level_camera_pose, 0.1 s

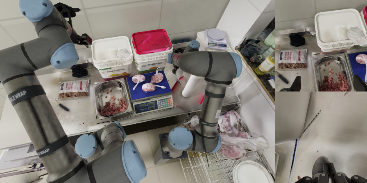R 324 1058 834, -24 97 4, 89 21 40, 7. L -281 491 527, -5 88 47, 100 2 8, 87. Camera 1122, -1 87 50, 100 1 0
R581765458476597504589521540007 L430623382495588547600502508087

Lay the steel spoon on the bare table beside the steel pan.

R582747445476597504589520541000 L430623382495588547600502508088
